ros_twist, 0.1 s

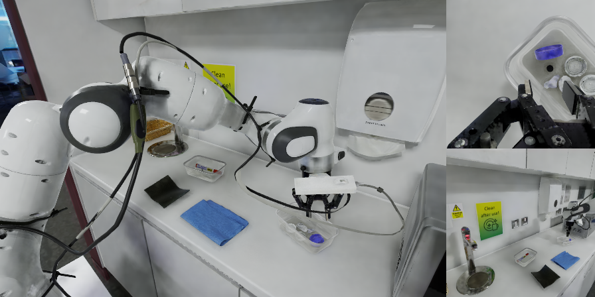R 637 -336 84, 9 -14 -99, -51 85 -16, 41. Camera 46 -538 574, 65 63 -43, 69 -72 -2

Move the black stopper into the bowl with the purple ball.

twist: {linear: {x: 0.059, y: 0.038, z: 0.163}, angular: {x: 0.00, y: 0.02, z: -0.03}}
gripper: {position: 0.082}
